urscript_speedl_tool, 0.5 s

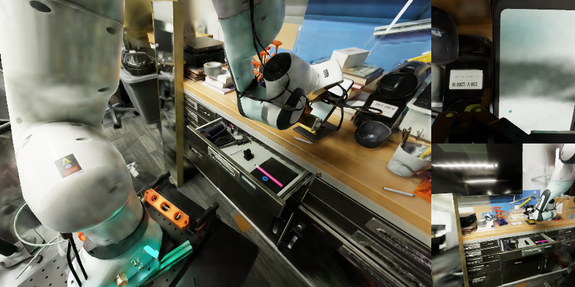R 387 296 575, 74 49 45, -52 1 85, 81. Camera 429, -2 65 76, 100 3 0

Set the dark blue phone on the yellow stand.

speedl(in_tool([0.051, 0.001, -0.001, 0.00, -0.01, 0.00]), a=5)
rq_move(75)
